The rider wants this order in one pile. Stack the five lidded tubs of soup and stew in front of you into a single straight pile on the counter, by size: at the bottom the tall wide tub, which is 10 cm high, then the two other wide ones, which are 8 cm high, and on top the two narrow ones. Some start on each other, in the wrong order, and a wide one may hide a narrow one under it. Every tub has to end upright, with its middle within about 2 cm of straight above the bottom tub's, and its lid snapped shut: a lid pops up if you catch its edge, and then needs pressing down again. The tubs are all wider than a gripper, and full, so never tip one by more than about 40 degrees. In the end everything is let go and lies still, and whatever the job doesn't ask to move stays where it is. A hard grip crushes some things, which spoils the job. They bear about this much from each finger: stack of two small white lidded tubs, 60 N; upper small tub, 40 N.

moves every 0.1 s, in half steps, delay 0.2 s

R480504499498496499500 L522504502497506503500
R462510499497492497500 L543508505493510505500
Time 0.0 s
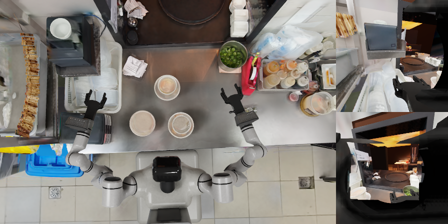C584 R580820311470526592595501531062e588838205 L420821303521526594598499479062e426840201

R443514499494486495500 L565512507491518508500
R437514497492484494500 L569514508488522511500
R447510497494486495500 L557510506489518509500e469484518
R449510499494484495500e522488511 L555510507488520511500e463476526
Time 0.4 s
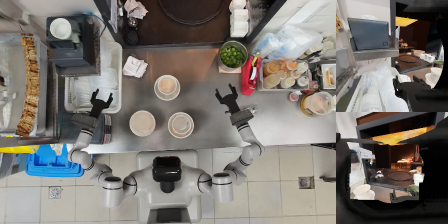C584 R571823310464530588593500538062e588838206 L430823304528532590595502470062e424839203

R443512499491480492500e529484519 L559512508486524514500
R462508499494486492500 L545508506488518511500
R460508498494486492500 L545506506488520511500
R447512497491480492500 L557512506484526513500
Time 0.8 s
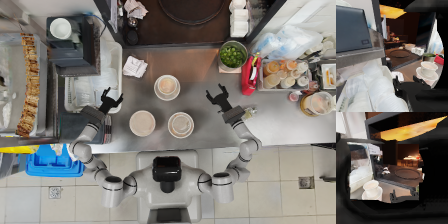C584 R560825310456536582588498548062e591836210 L442826305539542582589505455062e418834210

R437514497489476491500 L570510507483532517500
R439512498489476491500 L567508507483532517500
R439512498491476489500 L567508507481532516500
R439510498491476489500 L567508507483532517500
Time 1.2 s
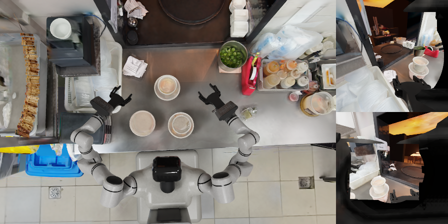C584 R550828309447544572580498560062e594833217 L454829306548555568578507438062e414827221

R439512495489476491500 L569508508484532516500
R437512497491476492500 L572508508484532516500
R460506498495486493500 L545504506491520511500
R460506498495486493500 L546500505492520509500
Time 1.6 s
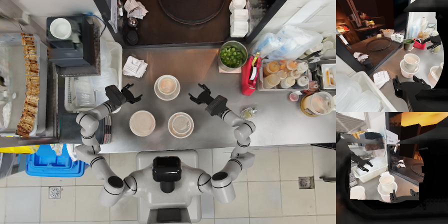C584 R537831309439553559569498573062e595828227 L468832308555569548562505422062e415816236

R454510498494484495500 L551510504488522511500
R452508499494484495500 L556504505491522511500
R460506498497490495500 L546504505494516508500
R467506499498492496500 L536504504496510505500
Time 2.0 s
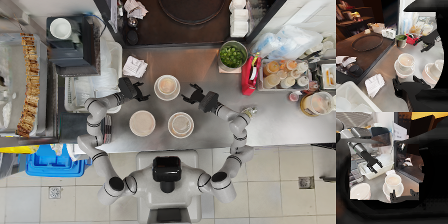C584 R528833308435557550560499580062e593825234 L478834309556576534550502413062e420808245

R473506498497494497500 L529504503499508504500
R480504499 L524504502499508504500
R483502499498496499500 L522502502497506503500
R484504500 L519502503499506502500
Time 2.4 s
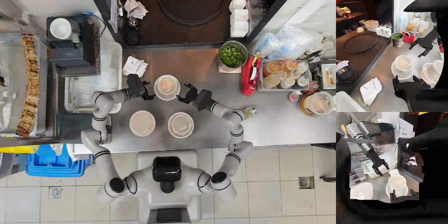C584 R522834308434560545556499583062e590823238 L485835309555579527543501410062e425804250

R484504497498496499500 L516502503499506502500
R486504498 L516504503
R486502498498496499500 L516502503500504503500
R490502499 L512502502
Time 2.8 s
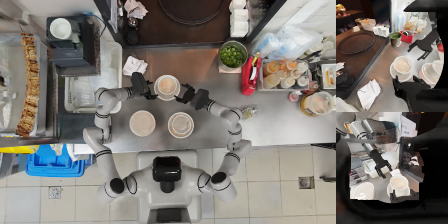C584 R519835308434561543555500584062e589823240 L488835310555580524541500409062e428802252

R494500500 L506500500
hold
hold
hold
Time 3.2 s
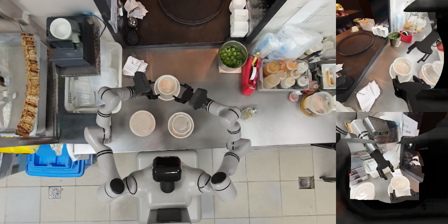C584 R518835308433562542553500584062e588823241 L490835310554581523539500408062e430801252

hold
R500518500 L499518502
R499536502 L499534502
R496550505 L503544503
R492546506 L509542505
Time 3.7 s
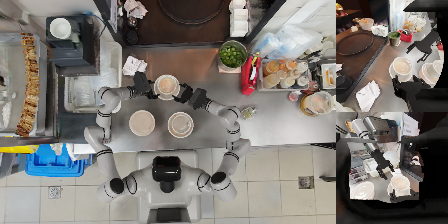C584 R518837308433562542553499585062e588823240 L490838310554581523539501408062e430802252

R493540505 L510536503
R495526503 L506524502
R492518506 L510516503
R487512510 L515512507
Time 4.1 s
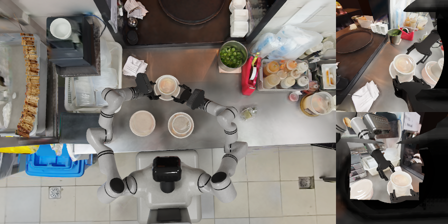C584 R516846309434562542553499585062e586827236 L491845310554581523539500408062e430807250

R485508508 L516510506
R486506507 L516504506
R491504505 L512504505
R489502504 L512502505
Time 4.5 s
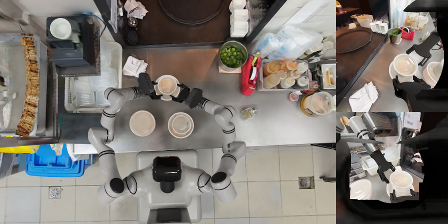C584 R514848311434562542553500585062e584828236 L494848311554581523539500408062e432808250

R486500504 L515500504
R486500504 L516498503
R490500502 L510498501
R496500502 L507498498
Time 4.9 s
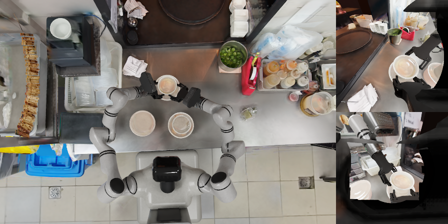C584 R512849311434562542553500585062e583828237 L496848312554581523539501408062e433808251

R497498500 L507498498
R497498500 L507498498
R497498500 L508498496
R496498499 L507498498
R496498499 L507498498
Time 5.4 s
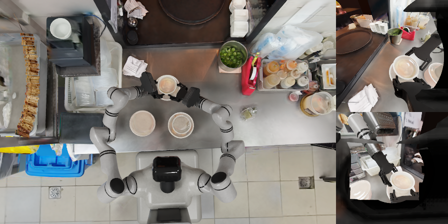C584 R512849312434562542553500585062e582828237 L496848313554581524539501408062e434808251

L505498497
L505498497
L505498497
L505498497
R496498499 L505498497
R496498499 L505498497
R497492500 L505492497
R497486500 L503486497
R497470500 L503470497
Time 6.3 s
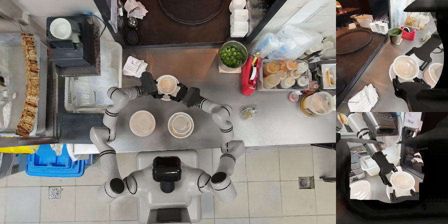C584 R512849312434562542554500584062e583828238 L496848313553581524540501408063e434807251

R499458502 L504458498
R499460502 L506460500
R499466502 L504468498
R497478500 L504480498
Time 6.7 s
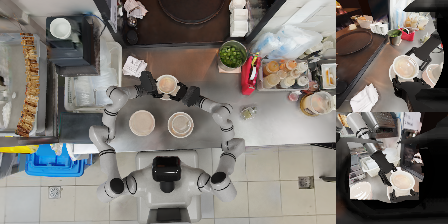C584 R512844311434562542554500584062e583826240 L496843313553581524540501408063e434805252

R496488502 L503490500
R497494500 L504496498
R497492500 L503496500
R497492500 L503494500
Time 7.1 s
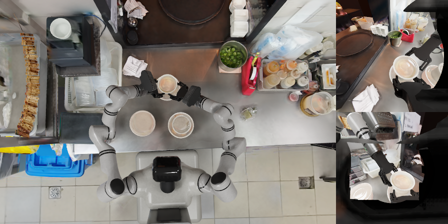C584 R512842311434563542554500584062e583825241 L496841313553581524539501408063e434803253

R496494502 L503494500
R496494502 L503496500
R497496500 L504498498
R497496500 L504498498
R497496500 L504498498
R497496500 L504498498
R497496500 L504498498
R497496500 L504498498
R497496500
R497496500 L504498498
R497496500
R497496500 L504498498
R512494495 L518496494
R526492491 L532494490498502499500
R550492484502502501500 L554494483500506500500
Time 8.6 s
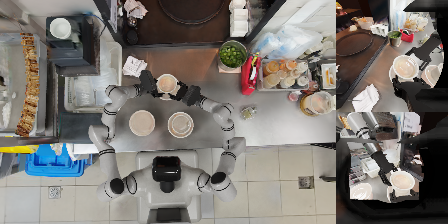C584 R512841312434562542553500584062e584825241 L496840313554581524540501408063e435803253

R562490479500504500500 L568492479
R543494486 L548494486
R543496486500504500500 L548494486500506500500
R558496481502506501500 L562494482498506499500
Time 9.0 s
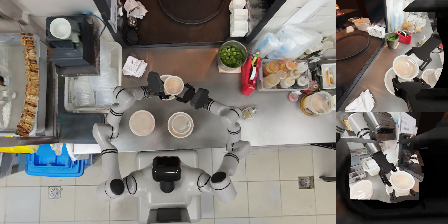C584 R521839308434562543555500584063e589825237 L506839310554581523538500408063e439802255

R568496479 L575494479500506500500
R568508479499506502500 L572506480500508500500
R568516479499508502500 L572516480501510498500
R566520477498508499500 L572520480501508498500
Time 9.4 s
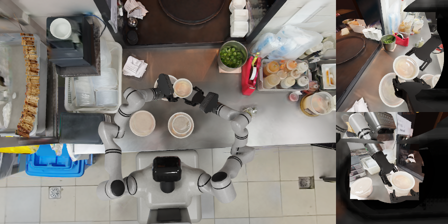C584 R533839305436561546557499582063e595826232 L517838307554581520535500406063e446801256

R562532479498508499500 L566530480500508500500
R556544479500508500500 L562542482498508499500
R552548481499508502500 L559546482500508500500
R547554485497508503500 L553552484501508498500
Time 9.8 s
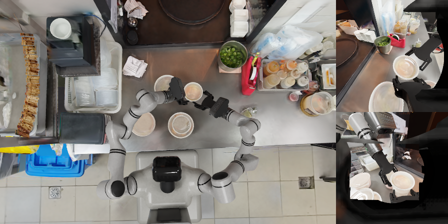C584 R546844301438562549561499579063e599828222 L530843303556581518530500405063e453803255

R541558485499506502500 L547558485501508498500
R533554486499506502500 L538554485500506500500
R527554489499506502500 L533554489e511510493
R525556492 L531556492500506500500e507508495
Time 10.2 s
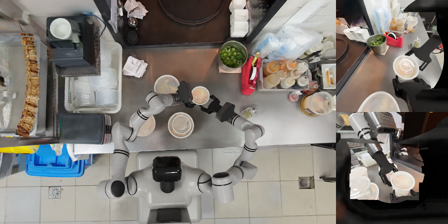C584 R555855298440562551564499577063e598832212 L539854301557581515527500404063e459807253

R518556491499504502500 L523552491
R514552493 L519548493501504498500
R508548494 L514546493
R503542497499504502500 L508544494500504500500
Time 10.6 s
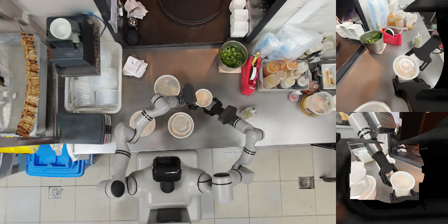C584 R560865296442562552566499575063e595835206 L544865300557581514524500403063e461809251

R497530497 L504532495e496498502
R497522497 L502524494e492494504
R497512500 L501512498
R496510499 L503510497
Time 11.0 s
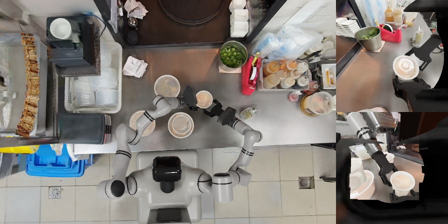C584 R561873295443563553567499574063e592836204 L546872299557581514522501403063e462811250

R503504497 L494506498
R511502493 L486502498
R521496491 L476498501
R527496489 L468498504e467494509
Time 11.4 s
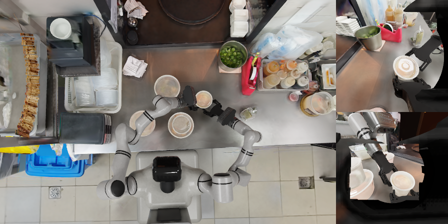C584 R561874295442562553567499574063e592837203 L546873299558581513523500403063e460810251

R520502488 L471502510e473488511
R520488483 L472482515
R522470477 L471466510
R520480483 L474478509
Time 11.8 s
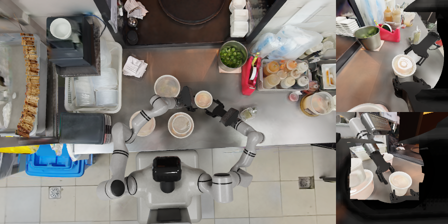C584 R564872295442561554568499574062e594836203 L543872298559580512521499402063e456810252

R512500489 L480498512
R506508492 L485508511
R506508492 L487508510
R506508492 L487506510
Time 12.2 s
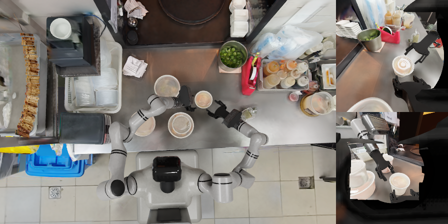C584 R566868293442561554567499574062e596834202 L541867298559580512521499402063e454808253

R506508492 L489506509
R504506495 L491506508
R503504497 L493504505
L496502502
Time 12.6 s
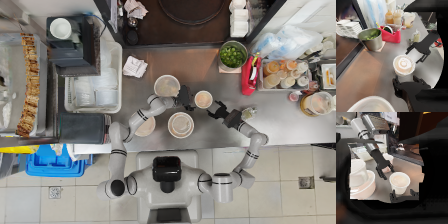C584 R567869292442561553567499574062e596834202 L540868298558581513522500402063e454809253

hold
hold
hold
R501492490500496500500 L494480500
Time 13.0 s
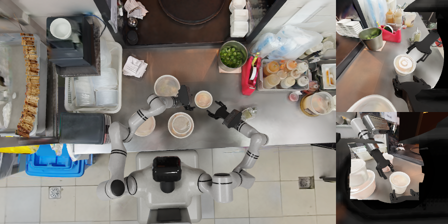C584 R567869292442562553567500574062e596834202 L540868299558581513522500402063e453808253

R503482481 L490460499
R501474474500492497500 L484440500503502497500
R496472468500488497500 L478432498
R495472472498488499500 L474438499500500497500
R490472471497488497500 L471440494500502497500
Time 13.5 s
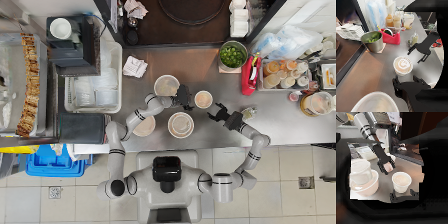C584 R567865288440562550564499577062e598833201 L537860298558580513521500402063e450806254

R482468469498484496500 L469438487501504496500
R477468468500482494500 L465438486501502496500
R486480483500490497500 L475464492
R481480482500488497500 L473470482501502496500
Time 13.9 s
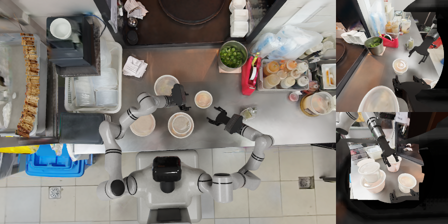C584 R564860281437564543556500583062e602830201 L532847296560579512519500402063e444802255

R471472473498482496500 L464464465500502494500
R462466468500478494500 L456456463500502494500
R477480481500486497500 L471476478
R476482482500488497500 L472488471500502497500
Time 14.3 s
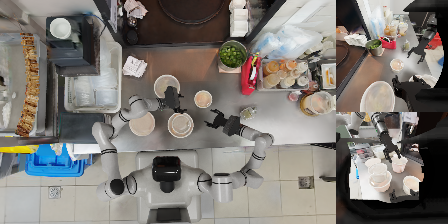C584 R559855276435566536548499588062e605828203 L525839291563577511518500402063e437802254

R467476475498484496500 L466488450501502496500
R456468468498478496500 L457484443500502494500
R474482481498486496500 L472492468
R476482482501488496500 L473504467500500497500
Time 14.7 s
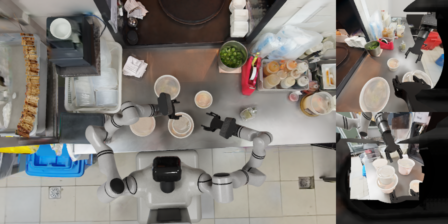C584 R553850271433568528538500592062e607826207 L519836283565575511516500401063e429804251

R467478477498486496500 L472508450501502496500
R464476475500484497500 L468510447
R473482482500488497500 L477508462
R478488486500492497500 L483510470500500497500
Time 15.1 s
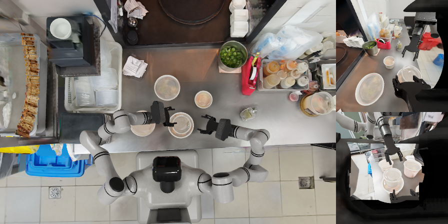C584 R547846267432570521530500595062e608823212 L513836274567573510514500401063e422808246

R478490489501494498500e510486506 L488514474
R481492489500494500500e512486505 L492512478
R486492491 L497510482
R487494494500496500500 L496508486
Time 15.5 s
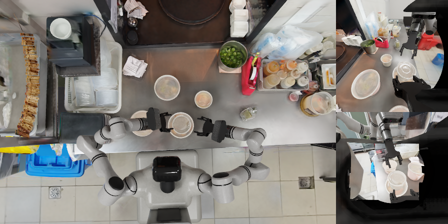C584 R543843264432571517525500597062e609821214 L510839268568573510514500401063e418812241

R488494495 L497506487500502497500
R488494495501496498500 L497506487
R488494495 L497506487
R488494495 L497506487
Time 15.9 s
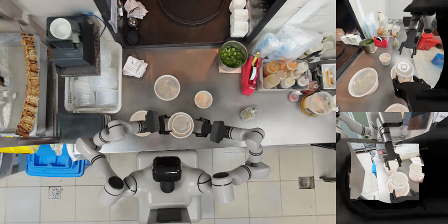C584 R541842263432571516523500597062e610820215 L508840265568573510514500401063e416814239

R493496496 L499502492
R494498498 L503500497
Le508508499
hold
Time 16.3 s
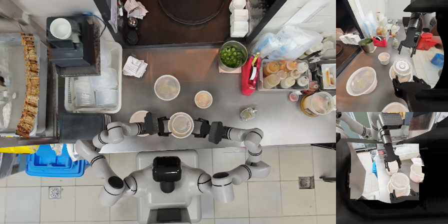C584 R539842262432572516522499598062e610820216 L508842263568572509514499401063e416815237

hold
hold
hold
hold
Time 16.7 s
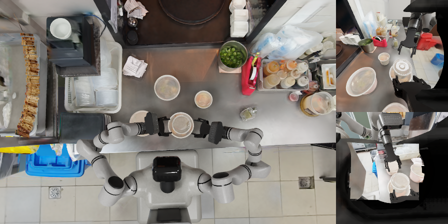C584 R539842262432572516522499598062e610820216 L508841263569572509514499401063e416816237

hold
R499516502 L500516500
R499534502 L502534501
R496546502 L506544502
R492544504 L510542503
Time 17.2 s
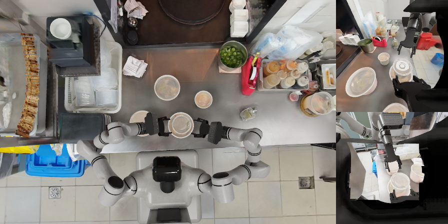C584 R539844262432572516521499598062e609821216 L508844263569572509513500401063e416818236

R490538502 L510536503
R493524502 L507522501
R489514504 L512514502
R485510506 L516510503
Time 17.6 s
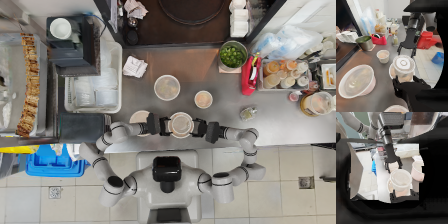C584 R538852263432572515521499598062e606826212 L509851263569572509513500401063e418822232

R483508504 L517508504
R485508503 L516506503
R490506502 L512504502
R490502502 L512502502
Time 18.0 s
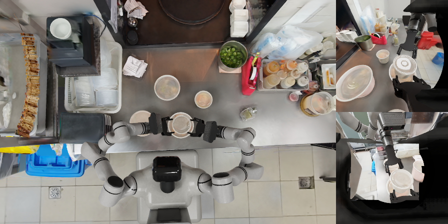C584 R535854263432572515522499598062e604827212 L512854264569572509513500401063e419824232

R487500503 L516500503
R485500503 L517500501
R490500502 L510498501
L504498498
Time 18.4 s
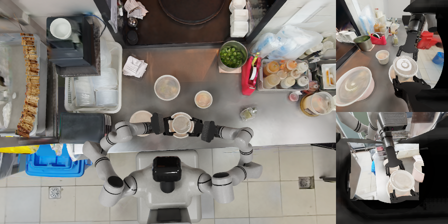C584 R533854264432572515522499598062e603828213 L514854264569572509513500401063e421824233

L504498498
L504498498
L504498498
L503498497
L503498497
L503498497
